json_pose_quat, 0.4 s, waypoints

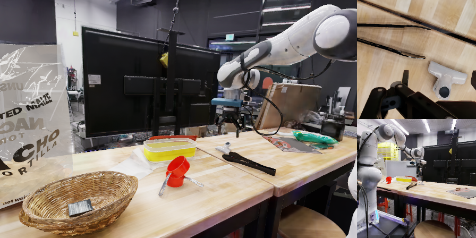R 557 -138 97, -6 7 -100, 96 29 -4, 88. Camera -22 603 334, 79 -59 -18, -59 -80 6
{"arm": {"position": [0.557, -0.138, 0.097], "rotation": [0.046, -0.597, -0.801, -0.012], "gripper": 0.088}}

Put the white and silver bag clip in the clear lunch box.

{"arm": {"position": [0.604, -0.185, 0.088], "rotation": [0.001, -0.721, -0.693, 0.000]}}
